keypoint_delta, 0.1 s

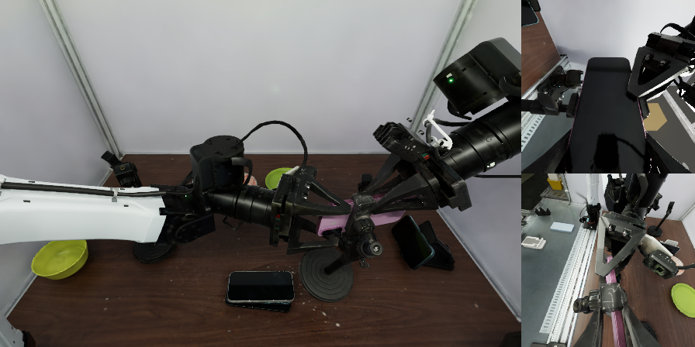R 161 249 246, -77 63 -6, -14 -7 99, 22. L 108 285 231, 95 2 -30, 1 -100 -4, 71. Camera 583, 0 63 77, 100 0 0

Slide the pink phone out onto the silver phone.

R501501498499500521506504477 L499500509499542498499461496
